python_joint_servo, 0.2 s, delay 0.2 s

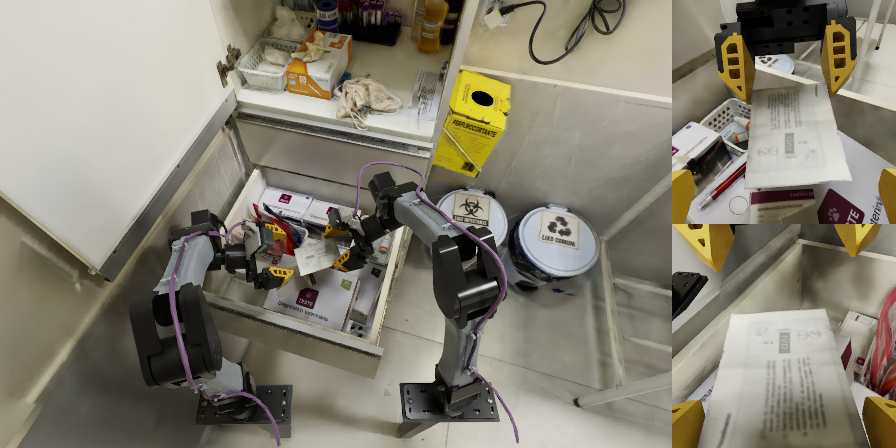R joints 18 110 84 -58 -63 -80, 309 26 -153, -23 86 -45, 97 23 -6, 76. L joints 13 88 58 -59 72 90, 285 135 -129, 23 -92 -32, -97 -23 -4, 92. Camera -128 9 590, 56 1 -83, -1 -100 -2
right.servo_j([0.317, 1.927, 1.463, -1.009, -1.106, -1.400])
right.gripper.move(0.076)
left.servo_j([0.232, 1.533, 1.014, -1.023, 1.249, 1.577])
left.gripper.move(0.092)

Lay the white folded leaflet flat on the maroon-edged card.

right.servo_j([0.301, 1.858, 1.465, -1.027, -1.133, -1.379])
right.gripper.move(0.072)
left.servo_j([0.225, 1.573, 1.046, -1.117, 1.299, 1.643])
left.gripper.move(0.093)
